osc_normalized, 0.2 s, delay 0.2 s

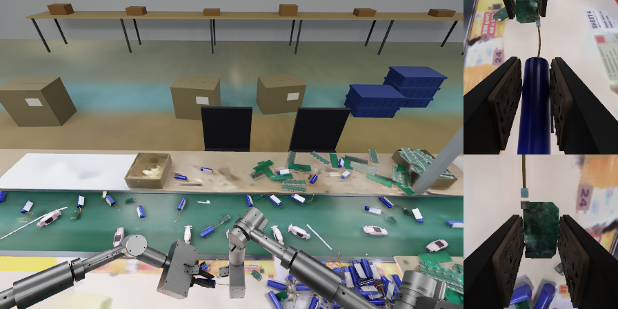R 369 -18 70, 1 0 -100, 100 0 1, 23. L 367 76 75, -8 -75 -65, -99 12 -1, 19. Base. Camera 83 0 890, 75 -1 -66, -1 -100 0

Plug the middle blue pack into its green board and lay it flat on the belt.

[0.000, 0.000, 0.000, 0.000, 0.000, 0.000, 0.46, 0.003, -0.011, -0.004, 0.000, 0.000, 0.000, 1.00, 0.000, 0.000, 0.000]
